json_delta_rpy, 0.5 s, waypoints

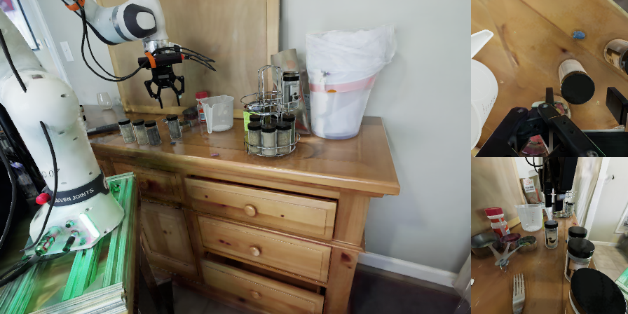R 270 323 137, 0 0 -100, -99 12 0, 59. Camera 227 -597 354, 26 85 -46, 94 -33 -9

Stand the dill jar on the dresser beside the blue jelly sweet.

{"arm": {"position": {"x": 136.3, "y": -31.4, "z": 61.9}, "rotation": {"roll": 2.2, "pitch": 2.1, "yaw": -16.3}}}
